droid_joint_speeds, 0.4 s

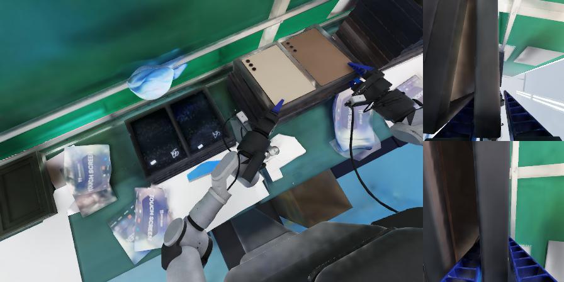R joints -35 -92 93 -72 98 61 25, 432 -564 247, 96 19 -19, 19 1 98, 34. L joints -39 8 -53 -86 -4 12 -41, 408 -257 253, 55 -83 -9, 20 2 98, 35. Camera 267 81 866, 19 -9 -98, -42 -91 0

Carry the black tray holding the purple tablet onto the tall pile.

[0.00, -0.22, 0.04, -0.23, 0.07, -0.13, -0.01, 0.51, -0.27, 0.27, -0.21, -0.40, 0.28, 0.62, -0.01, 0.51]
